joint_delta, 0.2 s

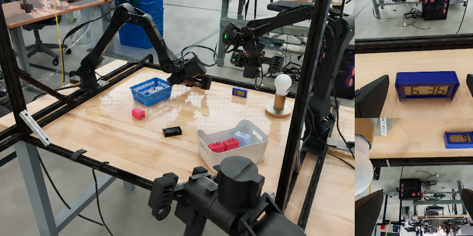R joints -15 87 62 -49 42 -111, 201 -202 167, 70 -2 -71, 2 100 -1, 80. L joints 18 129 66 9 -61 -48, 269 79 35, 91 -2 -41, -3 -100 -2, 76. Camera -984 -504 647, 76 41 -50, 48 -88 0

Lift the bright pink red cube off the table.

L487430527415521521503
